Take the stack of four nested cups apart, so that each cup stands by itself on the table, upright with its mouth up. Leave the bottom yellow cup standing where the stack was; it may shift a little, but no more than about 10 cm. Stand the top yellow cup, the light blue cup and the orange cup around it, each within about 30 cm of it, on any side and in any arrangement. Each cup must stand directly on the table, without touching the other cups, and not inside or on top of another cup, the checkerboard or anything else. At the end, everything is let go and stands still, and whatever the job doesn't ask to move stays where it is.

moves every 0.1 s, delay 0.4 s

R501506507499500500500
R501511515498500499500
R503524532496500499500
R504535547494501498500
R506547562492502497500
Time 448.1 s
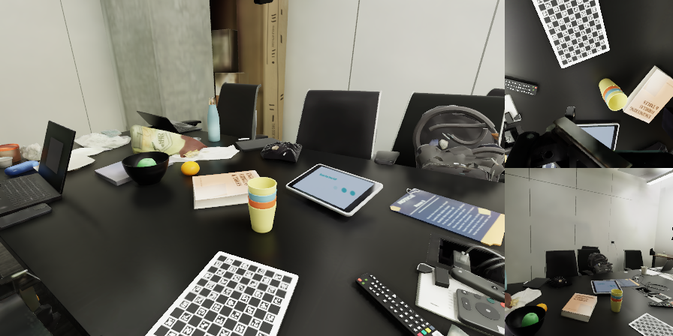C521 R494485330497595531427477564087e395414247

R508555571491503497500
R509559575490503497500
R511559577490503497500
R514556578490503497460
R516555578490503497460
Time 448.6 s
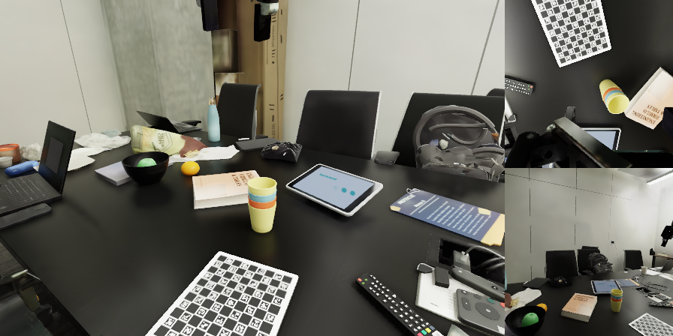C521 R493497346499597525426483565087e401412257

R518555579489503497460
R519555579489503496460
R520556580489503496464
R520557580489502495474
R519558579489502495483
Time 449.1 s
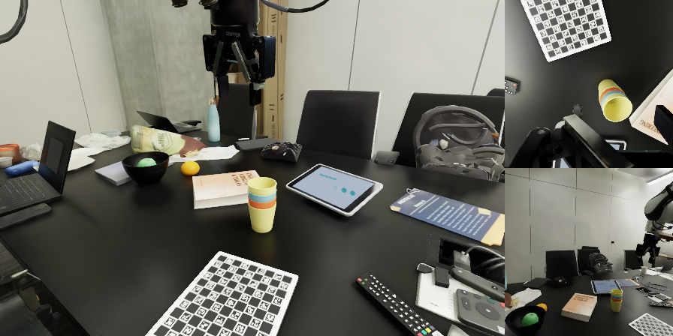C521 R493519373502599513427493568065e415413283

R519558577489502495493
R517557567489503496500
R516556557489503497500
R514552539491502497500
R513548525492502497500
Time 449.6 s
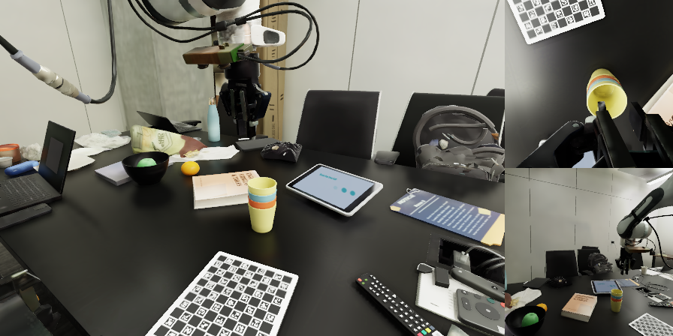C521 R496540400507600501427504568029e426426310

R511537513494502498500
R509526506496502499500
R507512503497502499500
R506502501
R505497500
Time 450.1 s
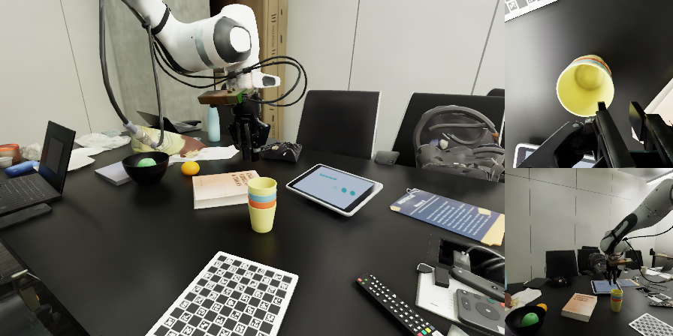C521 R498561415509599493428512568029e431443328

R505496499
R504497498
R504498497
R504499497
R503500498
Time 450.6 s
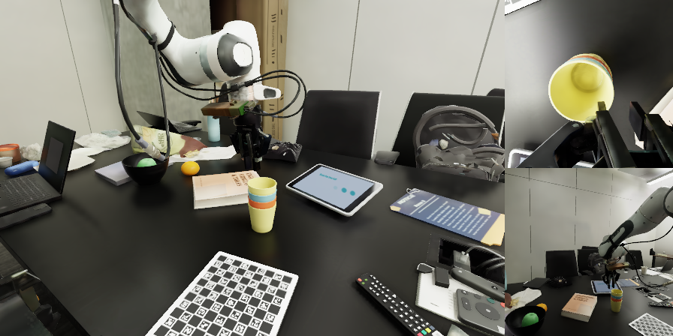C521 R499565416509599492428512569029e433448331

hold
hold
hold
hold
hold
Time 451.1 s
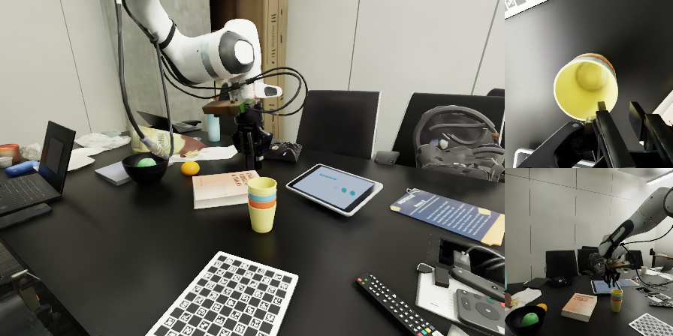C521 R500564415510599490429514569029e433448331

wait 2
R497499500
R495500499
R493505498
R491511497
R493521496
R495529495
R498529497
R500527499
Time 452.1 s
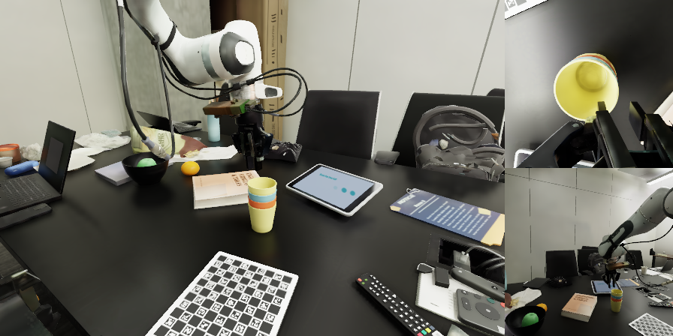C521 R500565415510599490429514569029e433449332

R500518500503500499500
R500509502503500499500
R500503502503500499500
R500500502503500499500
R501500502503500499500
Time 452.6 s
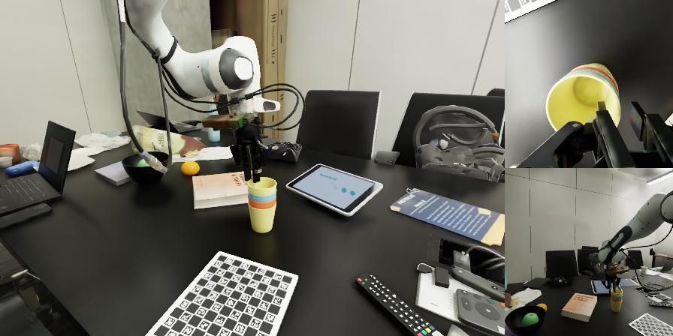C521 R499574413509599487429515569029e434452333

R500500502503500499500
R500500501503500499470
R499500499502500500470
R498499498501500500473
R498498497500500501483
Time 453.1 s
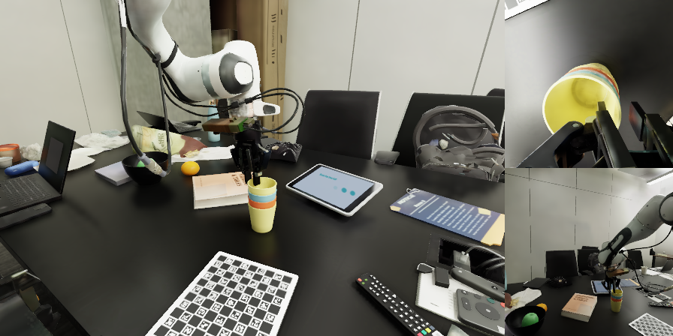C521 R499575414510599488429515569029e434453334

R498497498500500501492
R498497499
R498498500
R498499500
hold
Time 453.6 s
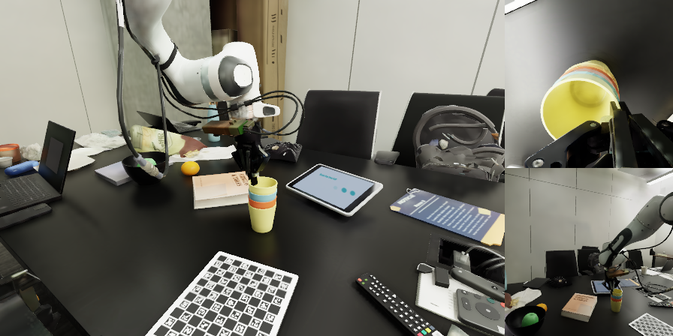C521 R499575414510599490430515569003e434453333

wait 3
R498494497
R496488494
R495473493
R495460492
R495450493
R496445493
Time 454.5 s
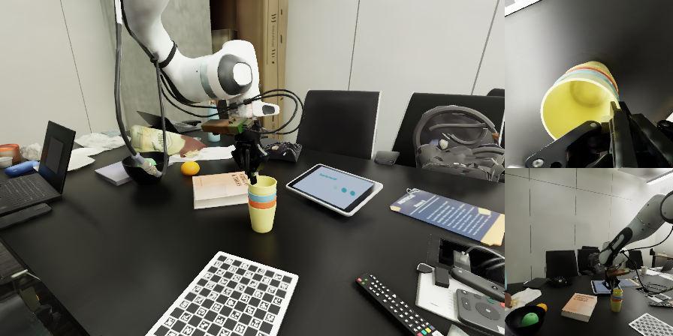C521 R499574413510599490430514570003e433450332

R488453496
R481463499
R464479505498498500496
R451491510497498499496
R441504514
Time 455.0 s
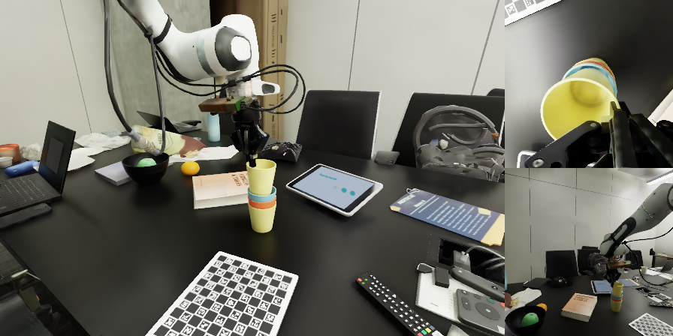C521 R498558413509599492430512571003e431443328

R437512516497501499496
R449533513498501498496
R462552510498501497496
R484571506499501497496
R499584504500501496496
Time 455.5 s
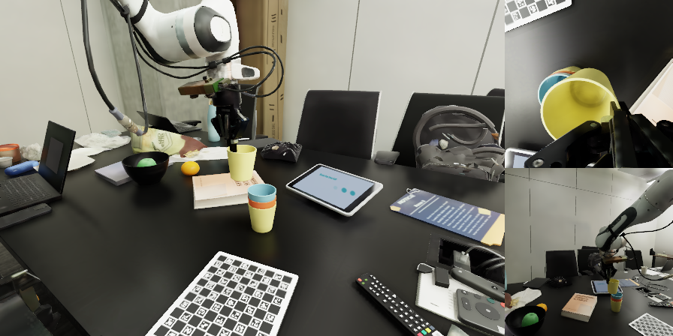C521 R480554419508599492428511569003e425440327

R508577504500501496496
R510565506500501497496
R510539508501501497496
R510519511501501497496
R509506513502501497496
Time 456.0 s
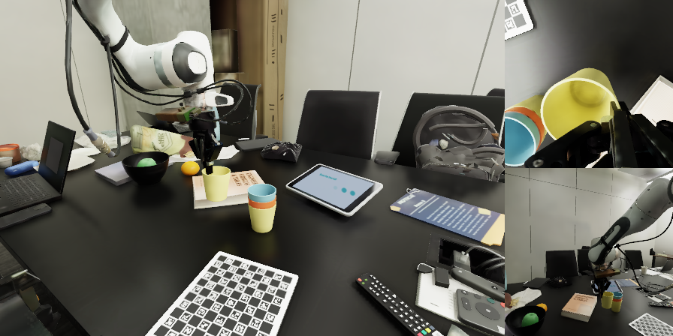C521 R468576419507599490429513569003e422445333

R509501512
R508502511
R508503509
R507504507
R506505505
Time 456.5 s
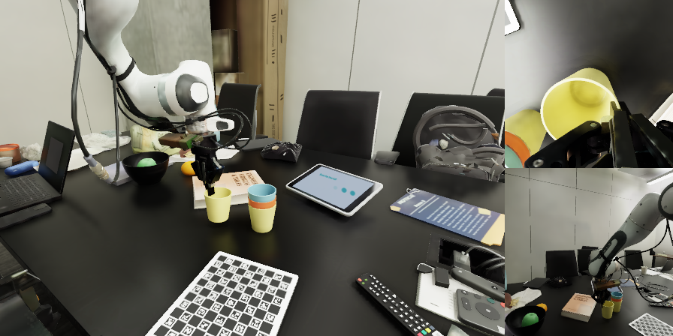C521 R468585419508599489429513569003e423451337

R505504502
R504503501
R502500500
hold
R499498499
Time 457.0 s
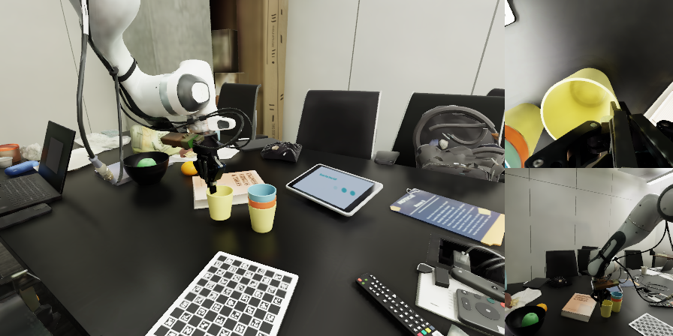C521 R470585421509599491430513570003e423452337

R499498499
R499499499
R499499498
R499499498
R499499498
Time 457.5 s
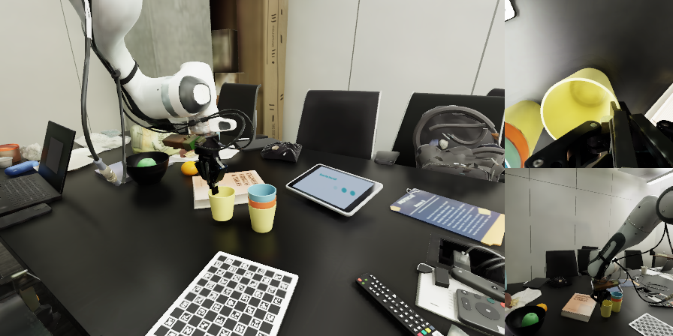C521 R471586421510599491430514570003e423454338

R499499498
R499499498
R499499498
R499499498
R499499498
R499499498
R499499498
R500507501
R501514504
R501518504
R501521505
R502517506
R502512507
R501506507501500500526
R500502506501500500526
R500497506501500500525
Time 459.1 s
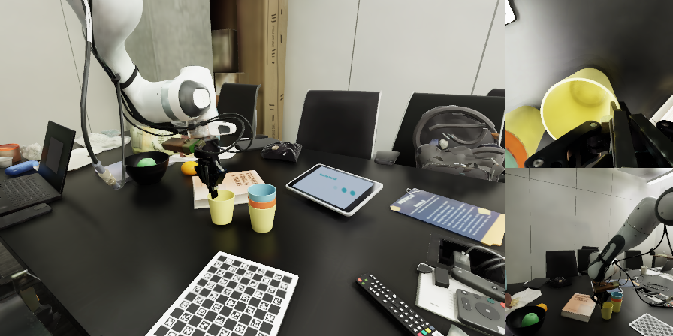C521 R470589420510599489430515569003e423455339

R501492506501500500516
R501480505501500500507
R501470504
R500462502
R499458498
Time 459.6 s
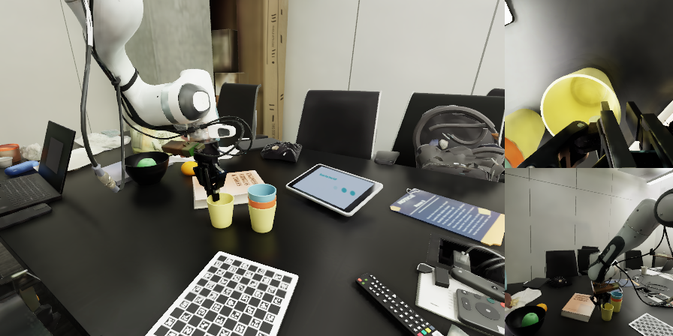C521 R470590420510599489430515569030e423454339

R507463493
R516469489
R534481484
R548491481498498502500
R558498480498497502500
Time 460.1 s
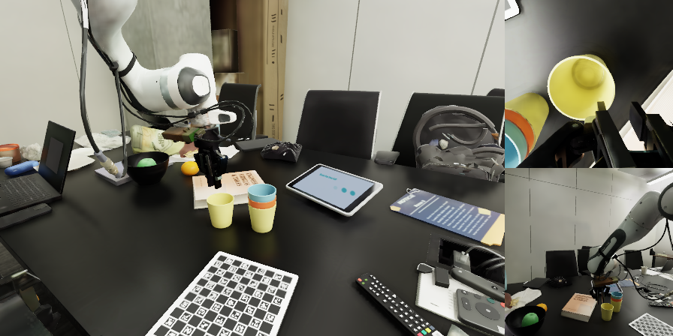C521 R471578423511599492430514570030e423450336

R562501482498497503500
R552502489499497503500
R540503495499497503500
R522505502499496503500
R508506506499496503500
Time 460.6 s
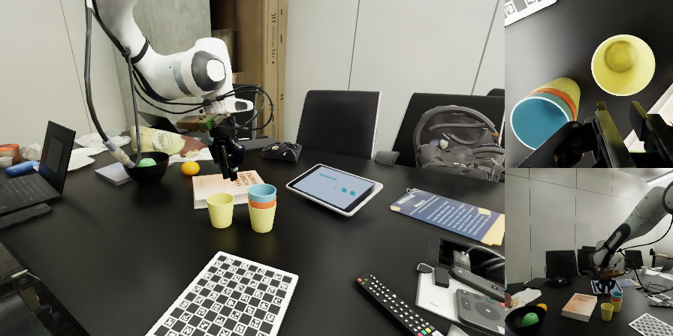C521 R488572415512599491432515572030e427447333

R501506508499497503500
R499506508499497503500
R499505507499497503500
R499505507499497503500
R499505507500498503500
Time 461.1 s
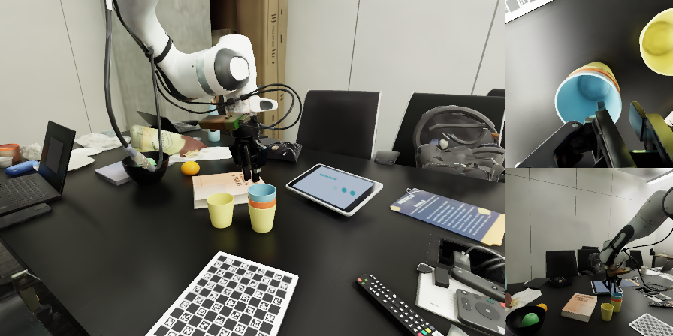C521 R498572412512599490431515571030e432449332

R500504505
R500502503
hold
hold
hold
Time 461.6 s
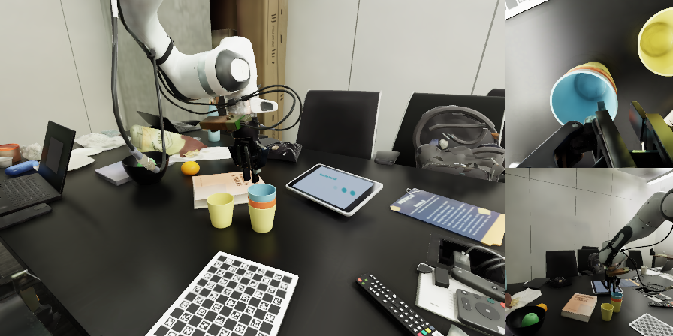C521 R498573414510599490429515569030e432451333

hold
hold
R499499499
hold
hold
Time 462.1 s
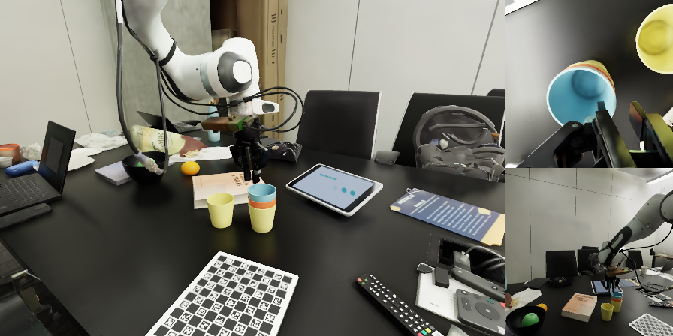C521 R498573415509599490429514569030e433452333

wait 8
R500506498
R500513497
R501519497
R502524498
R503521501
R504517504
R504512506
R504509508503499498500
R504507508503499498500
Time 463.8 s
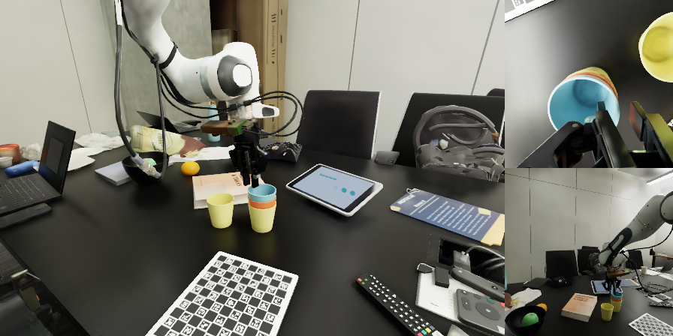C521 R498577412508599488429514569030e434453333

R504507508502499498500
R503507505502500499470
R503506504501500499470
R502503503501500499472
R502501502500500500482
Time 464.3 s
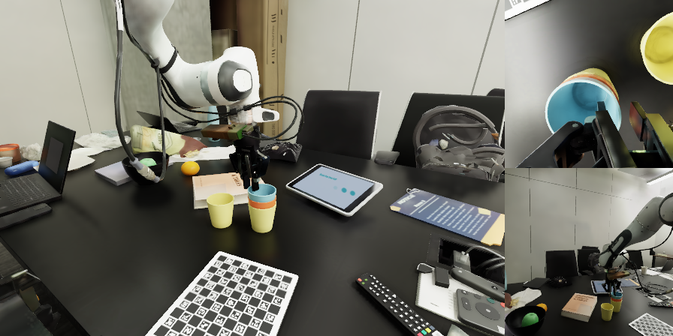C521 R498578413509599489429514569030e434454334

R501499501500500500492
R501498501
hold
hold
hold
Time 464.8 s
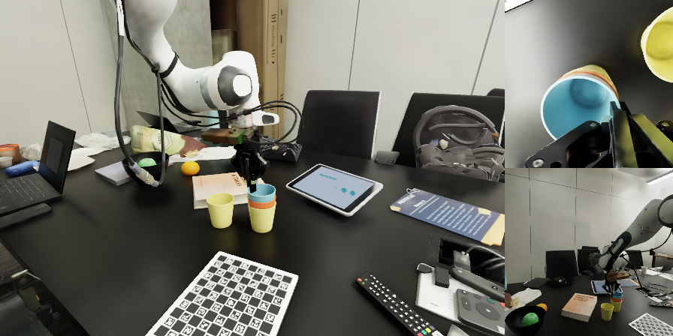C521 R499580413510599490429514569003e434455334

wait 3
R497494496
R495487493
R495472492
R494457491
R493445489
R493439488
R498447480
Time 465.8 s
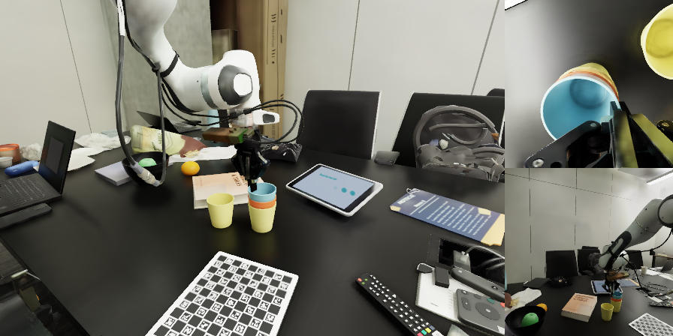C521 R499579414510599491429513569003e434453334

R504457472
R517474456
R527486444
R536498434
R540504432
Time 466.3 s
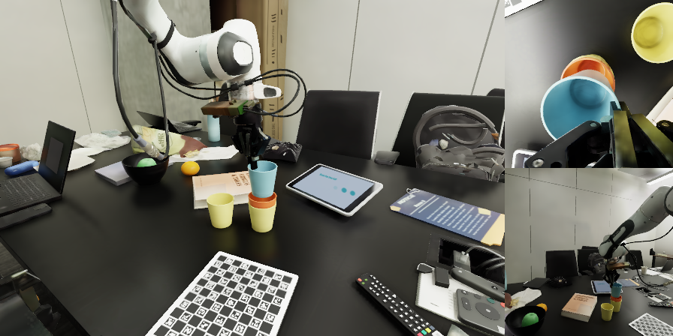C521 R500561414510599492430512570003e433446329

R534522441
R527538451
R512555469
R503567484
R497562496
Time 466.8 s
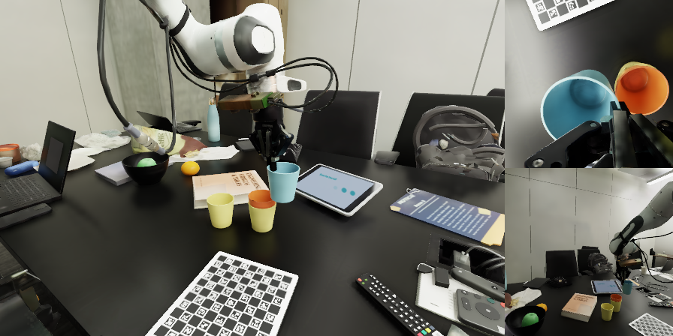C521 R515561395509599489430513570003e437443324

R496553501
R498531503
R501512504
R503500504
R503495504
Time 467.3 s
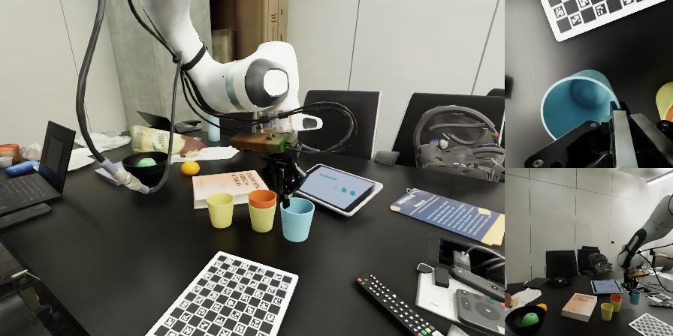C521 R517582386508599489429514570003e442448325

R502496503
R501497500
R500498499
R499499498
R498499497
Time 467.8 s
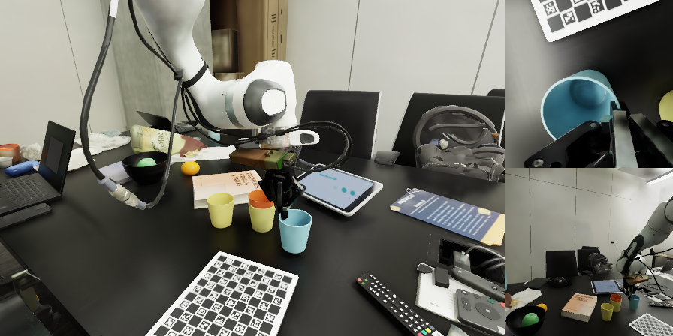C521 R518586387509599490429514569003e443451327

R498499497
R498499497
R498499497
R498498498
R499498498
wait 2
